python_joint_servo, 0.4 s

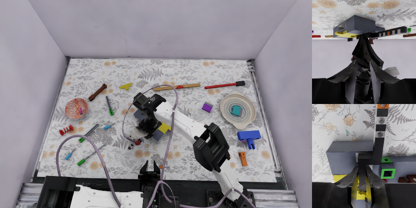R joints 48 131 113 -72 -17 -95, 290 43 65, -20 20 -96, 61 79 4, 12. L joints -94 92 61 -62 -40 84, 118 37 131, 65 1 -76, -1 100 0, 23. Camera -5 10 909, 46 2 -89, 2 -100 0
right.servo_j([0.838, 2.286, 1.980, -1.253, -0.297, -1.652])
right.gripper.move(0.012)
left.servo_j([-1.645, 1.613, 1.065, -1.082, -0.690, 1.469])
left.gripper.move(0.023)

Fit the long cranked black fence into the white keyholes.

right.servo_j([0.839, 2.361, 2.112, -1.324, -0.298, -1.651])
right.gripper.move(0.000)
